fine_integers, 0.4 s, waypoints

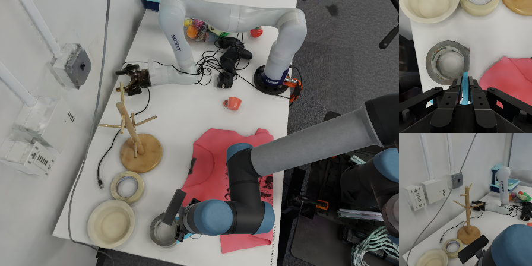R 587 263 127, 33 -7 -94, -21 -98 0, 8. Camera 500 403 1026, 10 -44 -89, -98 -22 0
58686,26283,12684,30437,-3227,5282,843

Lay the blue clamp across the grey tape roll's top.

65640,27420,11294,30422,-3239,5308,21
